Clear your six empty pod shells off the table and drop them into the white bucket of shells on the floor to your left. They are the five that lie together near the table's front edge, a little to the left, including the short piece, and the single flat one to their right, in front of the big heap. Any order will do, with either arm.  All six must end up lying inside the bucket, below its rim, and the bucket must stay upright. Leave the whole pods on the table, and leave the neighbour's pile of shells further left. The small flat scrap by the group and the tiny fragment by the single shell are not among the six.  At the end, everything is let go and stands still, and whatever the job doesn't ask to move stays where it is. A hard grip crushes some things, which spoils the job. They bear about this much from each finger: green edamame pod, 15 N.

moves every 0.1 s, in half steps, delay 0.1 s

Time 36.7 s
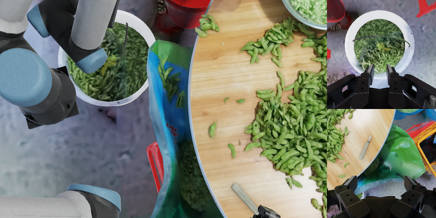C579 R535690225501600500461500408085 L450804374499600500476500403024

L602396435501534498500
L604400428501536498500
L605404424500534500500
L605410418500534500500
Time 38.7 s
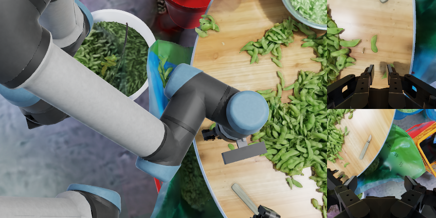C579 R535690225501600500461500408085 L539755281500600499403500476024

L536506440500516500500
L514504475500508500500
L506504487
L499502496
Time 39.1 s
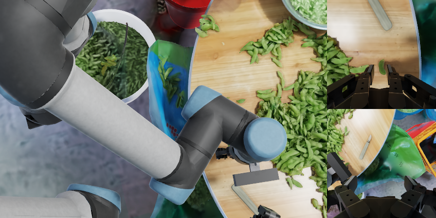C579 R535690225501600500461500408085 L545755271500600500401500485024

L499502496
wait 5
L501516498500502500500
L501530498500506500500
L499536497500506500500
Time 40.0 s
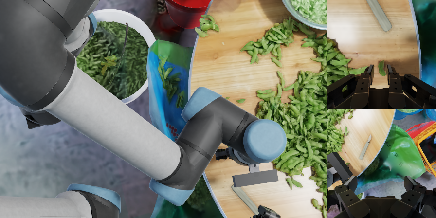C579 R535690225501600500461500408085 L545757270500600500401500486024

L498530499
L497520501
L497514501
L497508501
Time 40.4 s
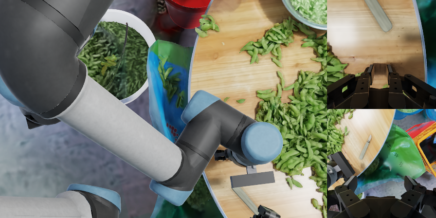C579 R535690225501600500461500408085 L545762270500600499401500488024

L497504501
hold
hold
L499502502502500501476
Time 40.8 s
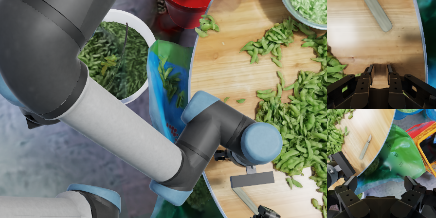C579 R535690225501600500461500408085 L545762270500600500401500488024

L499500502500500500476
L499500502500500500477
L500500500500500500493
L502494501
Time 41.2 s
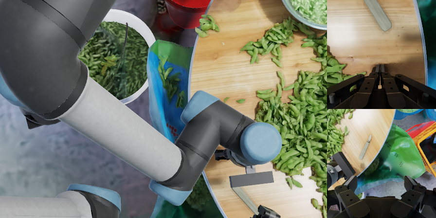C579 R535690225501600500461500408085 L545763270500600500401500489001

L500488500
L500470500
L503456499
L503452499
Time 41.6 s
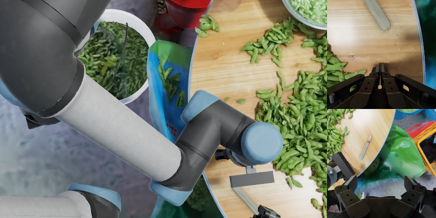C579 R535690225501600500461500408085 L545760270500600500401500489001

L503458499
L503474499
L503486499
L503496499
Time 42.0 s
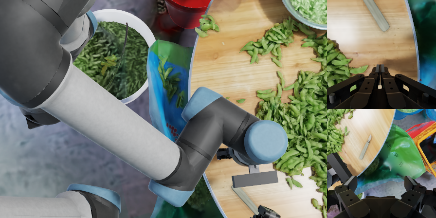C579 R535690225501600500461500408085 L545754270500600500401500489001

L503496499
L503496499
L503496499
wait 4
L499502504500500500540
L500506508500500500540
L498508512500500500540
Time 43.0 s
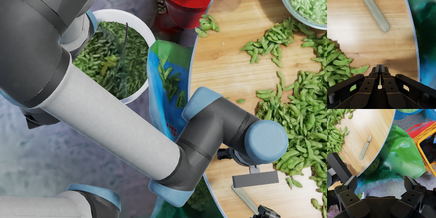C579 R535690225501600500461500408085 L545754270500600500401500489008

L498510514500500500535
L496510511500500500522
L497508510500500500509
L498506508
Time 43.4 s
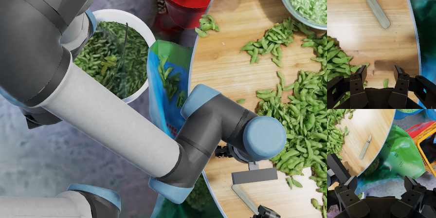C579 R535690225501600500461500408085 L545754272501600500401501489050

L496506505
L496506505
L497506503
L497504503
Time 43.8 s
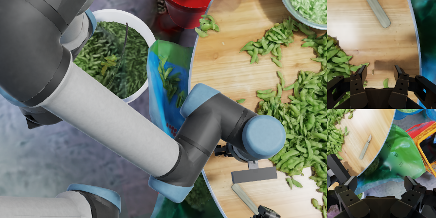C579 R535690225501600500461500408085 L545755272501600500401501489050

L499504502
hold
hold
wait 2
L494502513500500500471
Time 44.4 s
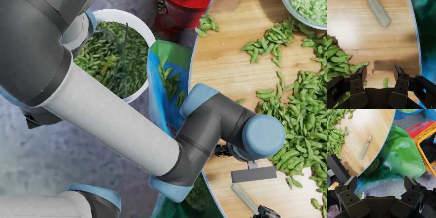C579 R535690225501600500461500408085 L545755272500600500401500489050

L490502526500502500471
L483502547500502500473
L482500559500504500488
L484498552
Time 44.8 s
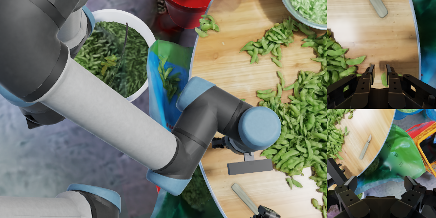C579 R535690225501600500461500408085 L543756278500600500401500490021

L489498534
L496496513
L498496506
L502496501
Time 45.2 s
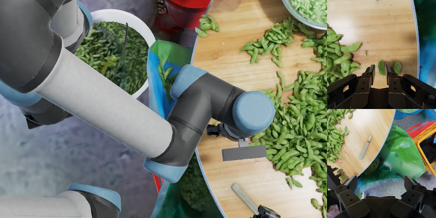C579 R535690225501600500461500408085 L541756284500600500400500491021

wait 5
L500500500
L500502500
L500504500
L498506499
L498508499
L498510499
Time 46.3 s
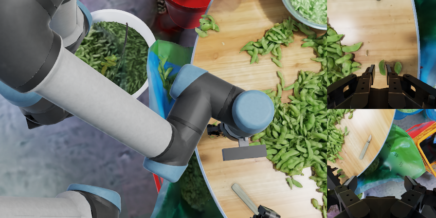C579 R535690225501600500461500408085 L541756284501600500400501491021

L498512499
L496512499
L496510501
L497508501
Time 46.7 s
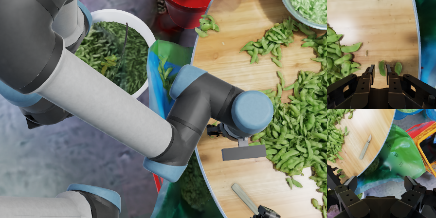C579 R535690225501600500461500408085 L541757284501600500400501491021

L498510499
L498512499
L498512499
L498510499
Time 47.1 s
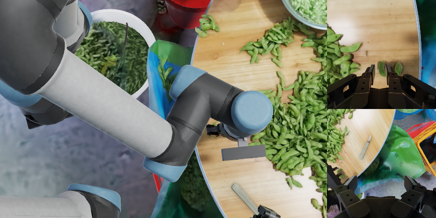C579 R535690225501600500461500408085 L541758284501600500400501491021

L496510499
L496512499
L496512499
L498512499
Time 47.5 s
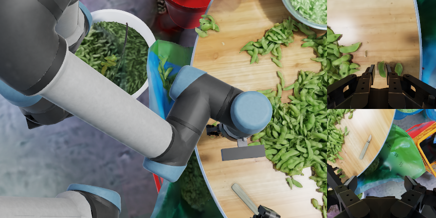C579 R535690225501600500461500408085 L541759284501600500400501490021

L498512499
L498512499
L496512499
L496512499
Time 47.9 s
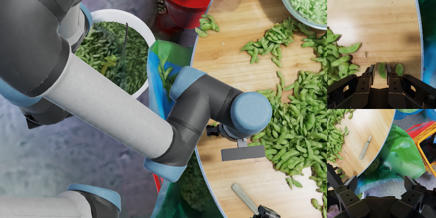C579 R535690225501600500461500408085 L541760284501600500400501491021

L496512501
L498510499
L498510499
L498510499
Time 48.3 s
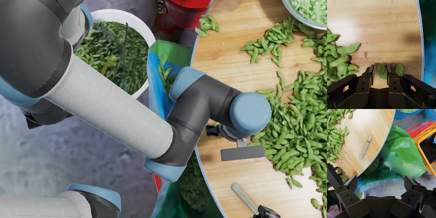C579 R535690225501600500461500408085 L541761284501600500400501490021

L498510499
L496508499
L496508499
L496508501
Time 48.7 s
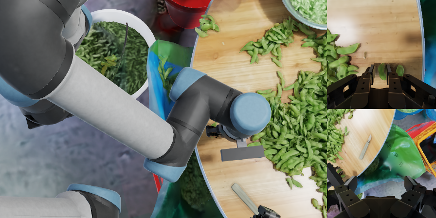C579 R535690225501600500461500408085 L541761284501600500400501490021

L498508499
L498508499
L498506499
L498504499
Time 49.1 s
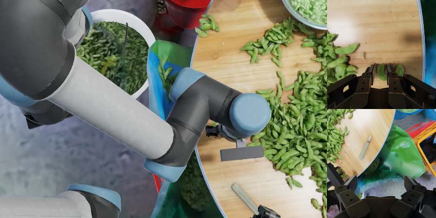C579 R535690225501600500461500408085 L541762284500600500400500490021

L498504499
hold
hold
L500502500
L500502500
hold
L500502500
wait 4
L500498500
L500496500
L498494499
L500494500
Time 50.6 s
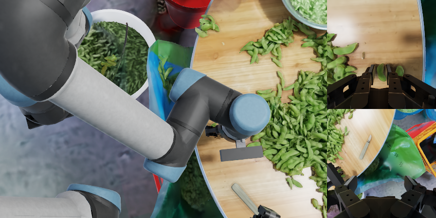C579 R535690225501600500461500408085 L540763284500600500400500491021

L500496500
hold
L502496501
L502496501500500500479
L502496501500500500479
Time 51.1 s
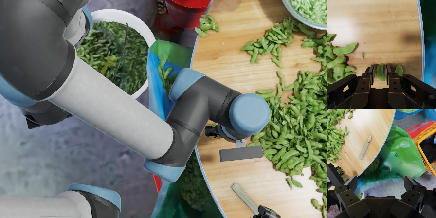C579 R535690225501600500461500408085 L540763284500600500400500491020

L502498501500500500481
L502498501500500500488
L502498501500500500488
L500498500500500500488
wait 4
L500494500
L500488500
L500472500
